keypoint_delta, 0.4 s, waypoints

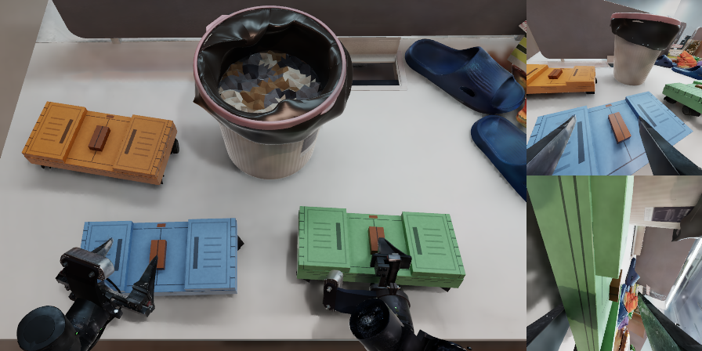R 189 772 229, 4 45 89, 3 -89 45, 71. L -233 730 226, 36 23 90, 93 -10 -35, 82. Camera 855, -2 89 45, 100 2 0

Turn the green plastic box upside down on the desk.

R500505500502456524498519485 L500500500
